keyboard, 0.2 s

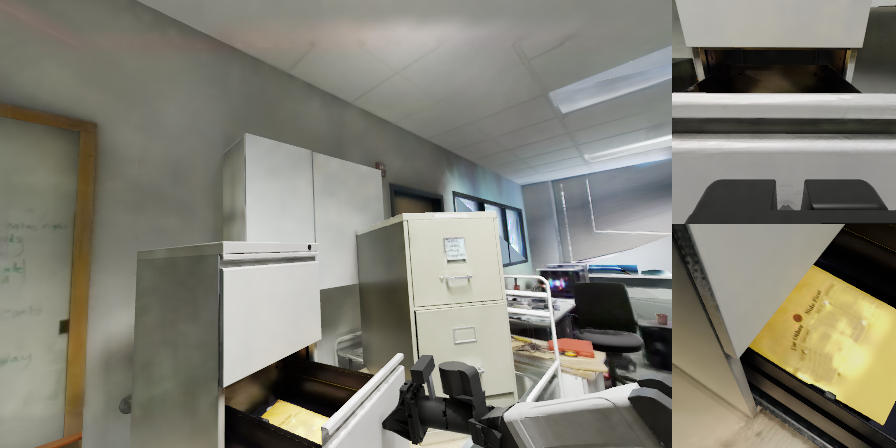R 98 394 655, -83 12 54, 54 0 84, 0. Camera 637, 1 -11 99, 100 5 0

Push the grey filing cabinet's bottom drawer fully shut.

> a13 w8
